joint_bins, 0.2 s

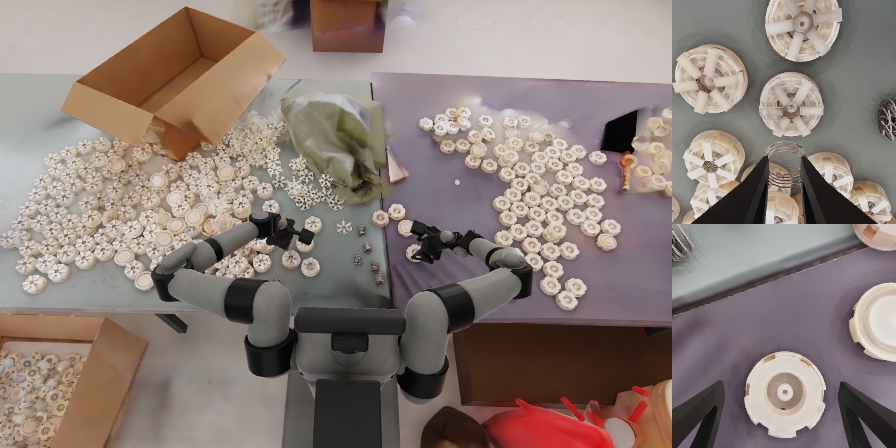R joints -58 51 -87 -67 41 -8 -39, 446 -249 49, 18 54 -82, 94 -33 -1, 73. L joints -50 60 -65 -108 -12 21 -65, 417 204 102, -2 -9 -100, -97 26 0, 20. Camera -188 19 1233, 52 1 -85, 3 -100 0

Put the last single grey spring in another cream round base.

131 126 129 131 128 128 130 207 128 128 128 128 128 128 128 37
